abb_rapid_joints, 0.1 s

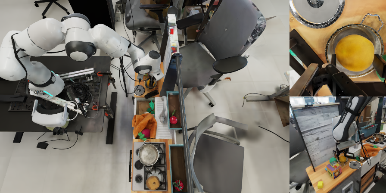R joints 10 64 3 -85 -7 149 24, 661 153 42, 0 -1 -100, 12 99 -1, 66. Camera 632 -429 1096, -2 40 -92, 100 5 0
MoveAbsJ [10.0,64.3,3.1,-84.9,-6.7,148.7,24.1], vmax, fine, tool0;
g_MoveTo 65.7;

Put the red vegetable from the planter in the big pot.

MoveAbsJ [9.8,61.8,3.2,-88.0,-6.6,149.5,24.2], vmax, fine, tool0;
